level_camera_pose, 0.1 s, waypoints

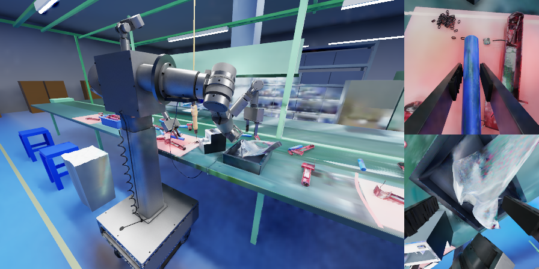R 331 334 965, -1 100 -7, 24 -7 -97, 96. L -208 469 1221, 50 82 -28, -49 0 -87, 26. Camera 518, 0 34 94, 100 0 0
R583584491499600493524493403096 L448617555550582472451500413026

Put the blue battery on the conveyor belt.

L448614555550582472451500413016
